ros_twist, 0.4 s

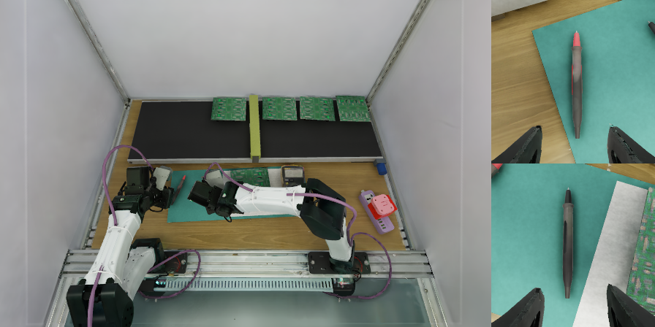R 209 106 92, 52 19 -83, 37 -93 2, 41. L 222 286 100, 55 -15 -82, -27 -96 -1, 42. Camera -164 7 950, 51 0 -86, 0 -100 0

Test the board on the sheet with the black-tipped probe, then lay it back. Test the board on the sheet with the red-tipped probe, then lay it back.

right_twist: {linear: {x: 0.057, y: 0.056, z: -0.049}, angular: {x: 0.12, y: -0.02, z: 0.02}}
right_gripper: {position: 0.040}
left_twist: {linear: {x: 0.104, y: -0.015, z: -0.030}, angular: {x: 0.02, y: -0.27, z: 0.02}}
left_gripper: {position: 0.041}
